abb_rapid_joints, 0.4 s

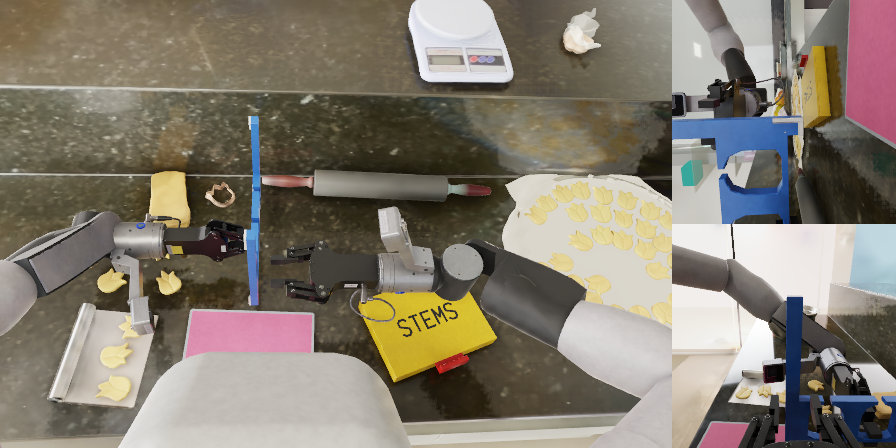R joints 72 58 -99 -99 76 -23 44, 376 4 166, 1 100 0, 100 -1 0, 29. L joints -74 35 112 -55 51 -53 63, 474 46 93, 0 -100 0, 0 0 -100, 5. Camera -7 11 846, 56 -11 -82, -6 -99 9
T_ROB_R: MoveAbsJ [72.2,58.0,-99.0,-98.7,76.4,-23.3,44.3], vmax, fine, tool0;
T_ROB_R: g_MoveTo 28.9;
T_ROB_L: MoveAbsJ [-74.1,35.5,111.8,-54.5,50.9,-52.8,63.2], vmax, fine, tool0;
T_ROB_L: g_MoveTo 5.5;

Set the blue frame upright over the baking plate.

T_ROB_R: MoveAbsJ [72.6,55.7,-99.0,-99.6,75.4,-22.0,41.0], vmax, fine, tool0;
T_ROB_R: g_MoveTo 29.1;
T_ROB_L: g_MoveTo 0.0;
